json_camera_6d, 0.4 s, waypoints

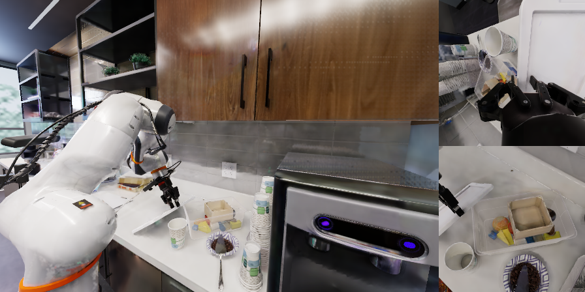R -249 339 861, 48 85 -21, -71 52 48, 44. Camera 558, 2 -99 -10
{"arm": {"position": [-0.249, 0.339, 0.861], "rotation": [-0.513, 0.081, -0.855, -0.709, 0.521, 0.475], "gripper": 0.044}}

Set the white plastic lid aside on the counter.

{"arm": {"position": [-0.247, 0.339, 0.860], "rotation": [-0.495, 0.077, -0.866, -0.731, 0.502, 0.462], "gripper": 0.000}}
